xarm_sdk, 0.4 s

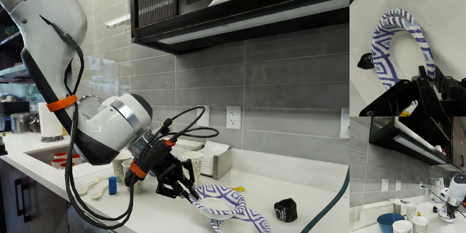R 513 -127 90, 41 -55 -73, -44 58 -68, 11. Camera 110 -435 364, 73 67 -10, 68 -74 -1
arm.set_servo_cartesian([512.7, -127.1, 90.3, -136.9, 0.0, -143.2])
arm.set_gripper_position(114)

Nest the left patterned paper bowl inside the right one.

arm.set_servo_cartesian([540.3, -184.2, 85.5, -138.0, 0.3, -142.7])
arm.set_gripper_position(108)
